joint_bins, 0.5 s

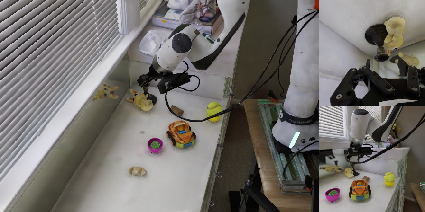R joints -29 11 16 -132 -79 156 107, 581 -152 118, 38 -46 -81, 77 64 0, 69. Camera 477 1007 959, 4 -77 -64, -100 -5 0

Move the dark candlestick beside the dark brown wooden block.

128 140 124 136 116 129 136 201
